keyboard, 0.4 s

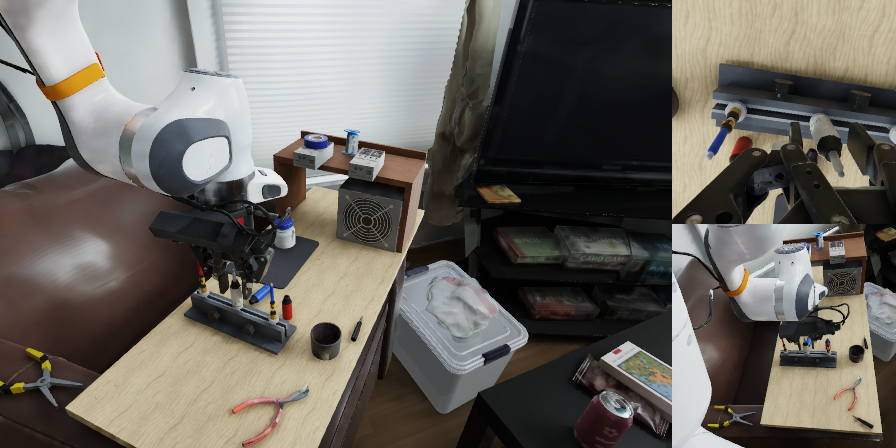R -153 435 493, -1 100 -2, -96 0 27, 40. Camera 744, 2 52 85, 100 -4 0

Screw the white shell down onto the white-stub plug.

> r1 q43
